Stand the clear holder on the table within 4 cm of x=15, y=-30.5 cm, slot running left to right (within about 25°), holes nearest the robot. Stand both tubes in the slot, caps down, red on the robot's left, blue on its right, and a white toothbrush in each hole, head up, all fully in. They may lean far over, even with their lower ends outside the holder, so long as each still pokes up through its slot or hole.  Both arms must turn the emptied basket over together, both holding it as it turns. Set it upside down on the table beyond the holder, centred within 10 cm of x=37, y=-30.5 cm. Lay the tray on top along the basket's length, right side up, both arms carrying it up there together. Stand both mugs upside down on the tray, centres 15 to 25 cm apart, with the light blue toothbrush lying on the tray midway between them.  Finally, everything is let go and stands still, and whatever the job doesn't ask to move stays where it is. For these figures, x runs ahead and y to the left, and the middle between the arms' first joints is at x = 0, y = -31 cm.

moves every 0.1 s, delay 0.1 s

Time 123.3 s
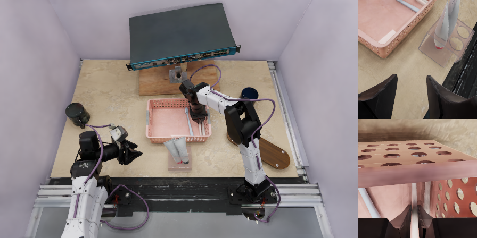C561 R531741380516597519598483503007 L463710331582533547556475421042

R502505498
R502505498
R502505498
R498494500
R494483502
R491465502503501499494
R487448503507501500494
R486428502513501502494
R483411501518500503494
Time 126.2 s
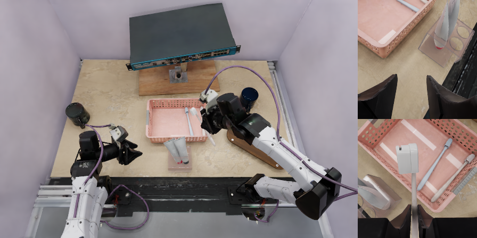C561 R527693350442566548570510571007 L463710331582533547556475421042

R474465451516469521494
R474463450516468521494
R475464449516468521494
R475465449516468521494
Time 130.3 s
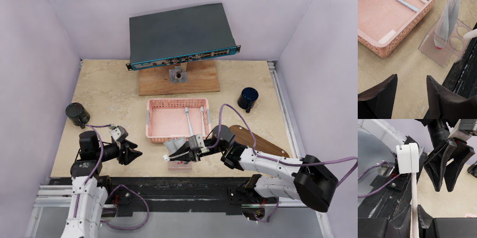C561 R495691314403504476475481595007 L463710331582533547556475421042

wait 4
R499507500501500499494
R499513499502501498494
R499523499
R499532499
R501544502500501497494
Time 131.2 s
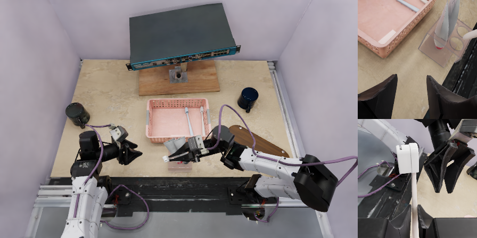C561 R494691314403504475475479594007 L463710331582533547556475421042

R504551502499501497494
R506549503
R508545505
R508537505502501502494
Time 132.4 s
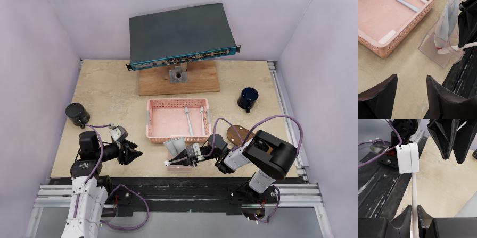C561 R494715318403505477476478594007 L463710331582533547556475421042

R510512495498500497494
R508510495498500497494
R505508496498500497494
R504508498497500497516
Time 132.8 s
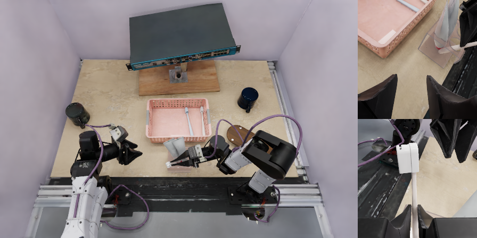C561 R496715317403505476476476594007 L463710331582533547556475421042

R503508498497500497516
R503508499497500497515
R500504500
R498498501
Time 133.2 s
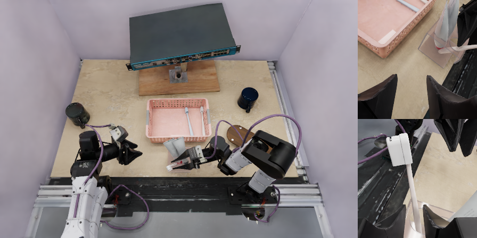C561 R497718316403507476475479595022 L463710331582533547556475421042

R498497501
R498497501
R498497501
R498497501
R510493504501501498500
R522490507502501496500
R535487511501504492500
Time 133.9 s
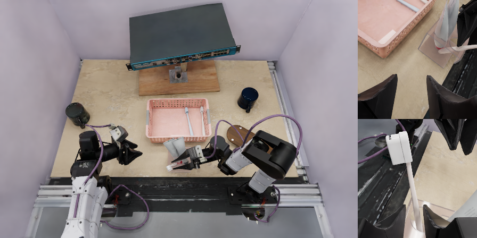C561 R498718317403508477475480595022 L463710331582533547556475421042

R542488509500506490500
R533501500497503489500
R529512498492507487500
R526518499487511485500
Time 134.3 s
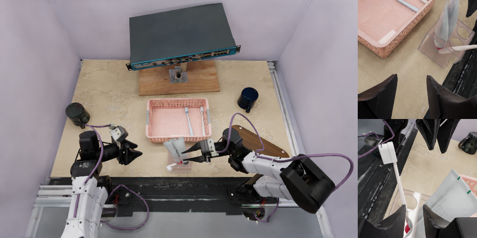C561 R508709322402512485483477596022 L463710331582533547556475421042

R527513505486517486500
R527507510488521487500
R526509512486523487500
R525510514484525486500
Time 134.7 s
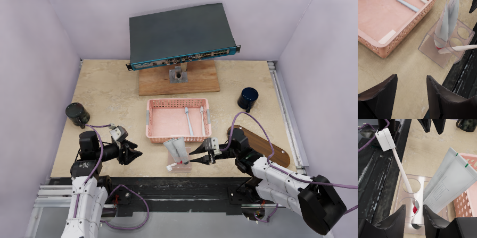C561 R515711322402521496494488599022 L463710331582533547556475421042

R525507516485526486500
R524502518486526487500
R522500521487526488500
R522500522487526488500
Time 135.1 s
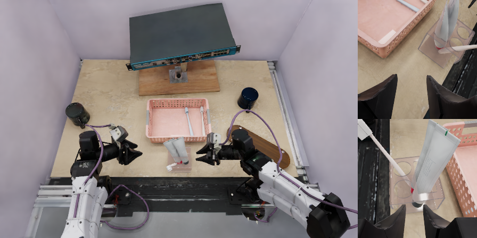C561 R522713325407533514515502599022 L463710331582533547556475421042

R519500524488526488500
R518498526489527488500
R515496529490527488500
R514495531490527489500
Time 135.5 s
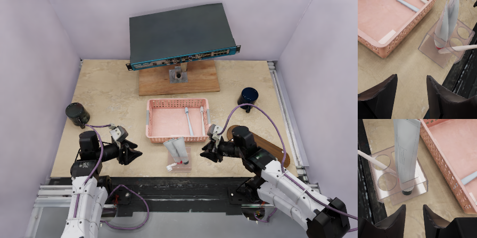C561 R527713331416546529538511592022 L463710331582533547556475421042

R512496532490527489500
R510496532491526489500
R508494533492526489500
R506491534493526490500
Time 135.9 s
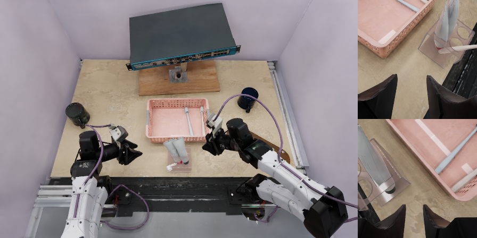C561 R531714339432561540561517578022 L463710331582533547556475421042

R505490536493526490500
R504490536493526490500
R504491537493526490505
R503491536493525490505
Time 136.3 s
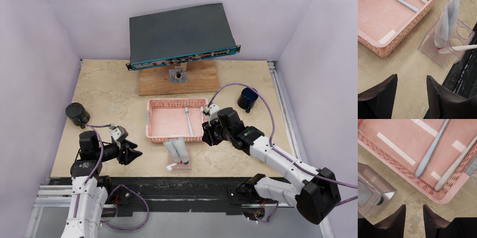C561 R532714348449573546578517560023 L463710331582533547556475421042

R502492536493525490505
R502492536492525489500
R502493537492526489500
R503493535493525489500
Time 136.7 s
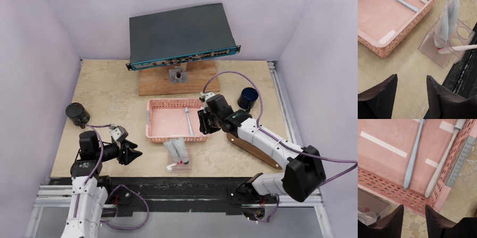C561 R531713358468582547591514539028 L463710331582533547556475421042

R505494525496519491500
R507494520496517491500
R507494517497515492500
R504493519497514492500
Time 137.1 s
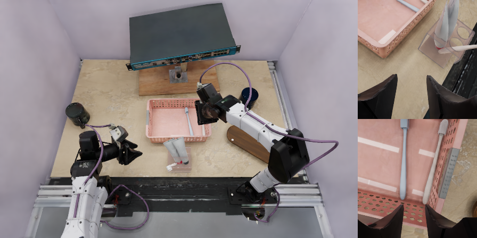C561 R530713366482588544597509522028 L463710331582533547556475421042

R504494517498512493500
R506495513499510494500
R507495512500509494500
R507494513500508494500
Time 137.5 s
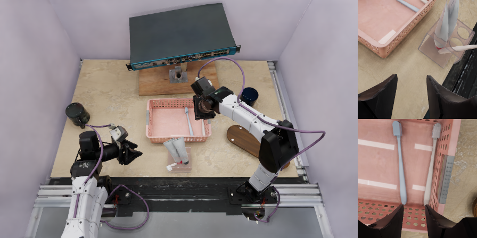C561 R529712370490591541599505512028 L463710331582533547556475421042

R506494515500508494500
R505494515500508494500
R506494511501507495500
R507494508502505496500
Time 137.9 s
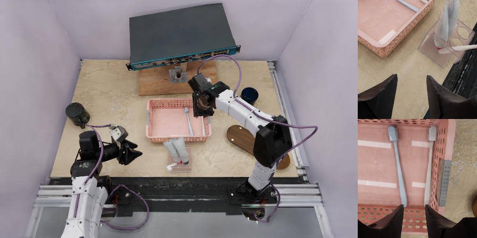C561 R528712373495592538600503507028 L463710331582533547556475421042

R508494506503504496500
R507494506503503497500
R506494507504502497500
R506494507504502497500
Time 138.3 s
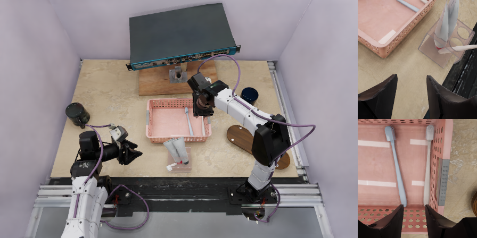C561 R529712372497593538600502505028 L463710331582533547556475421042

R505494507504501498500
R503494505503501499500
R502496503
R500497501
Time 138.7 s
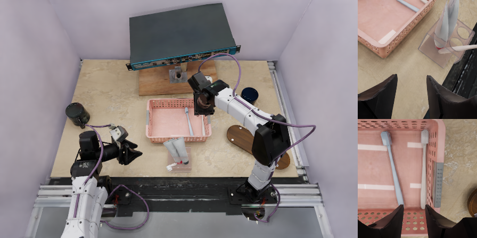C561 R530712374499592540600499503028 L463710331582533547556475421042

hold
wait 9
R499504501498500496500
R499508501496501491500
R499516503493502483494
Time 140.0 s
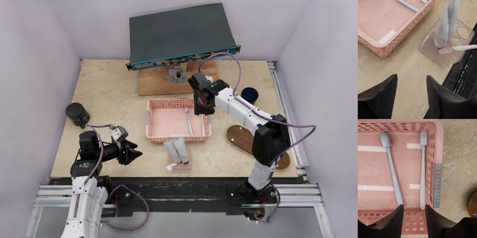C561 R530711375500591541600499503028 L463710331582533547556475421042

R501529503489503476494
R505544499485503472488
R511551497484504470492
R520551498488504476495
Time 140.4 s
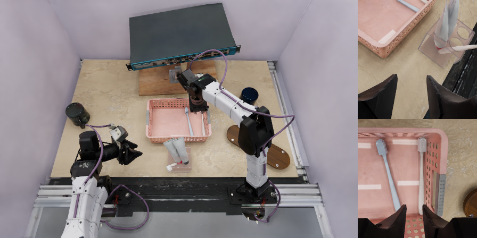C561 R528716379515593534599483502018 L463710331582533547556475421042

R523549501492503482500
R521538500496502489500
R520539502497502492500
R521545505497501493500
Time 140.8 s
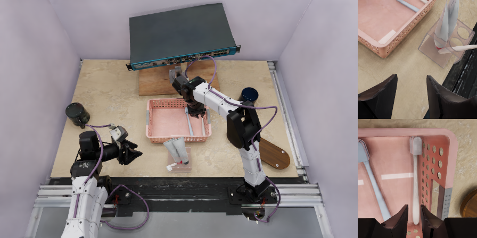C561 R531726379528592529596471502015 L463710331582533547556475421042

R519539504497501494500
R515532501496500494500
R510522498497500494500
R508518496497499495500
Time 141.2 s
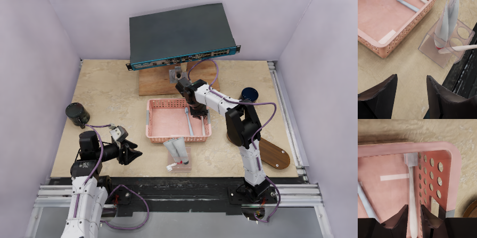C561 R534732382529591528595470500015 L463710331582533547556475421042

R508518495496500494500
R509518494496500494500
R509516493496500494500
R507511493497500496500
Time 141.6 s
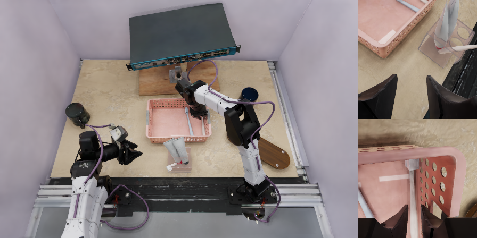C561 R534735382531591528595468501015 L463710331582533547556475421042

R504504496
R502500499
R501501499
R502504499
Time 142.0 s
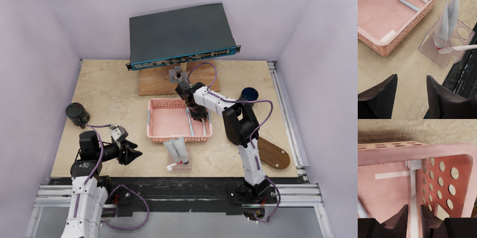C561 R535737381533591526594466502015 L463710331582533547556475421042

R502506498
R502508498
R501507499
R500507499
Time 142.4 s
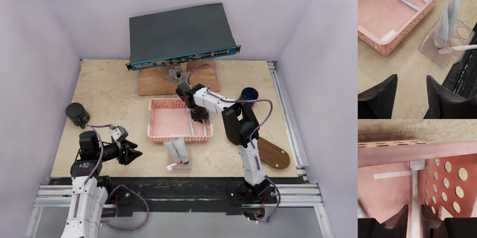C561 R536739380533591526594465502015 L463710331582533547556475421042

R500507499
R500508499
R500507499
R500507499
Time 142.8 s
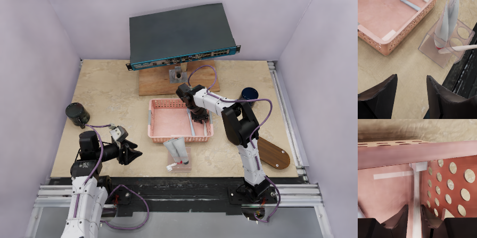C561 R536740380534591526594465502015 L463710331582533547556475421042

R500507499500500501485
R500507499499500501485
R500506499499500501492
R499506499499500501493
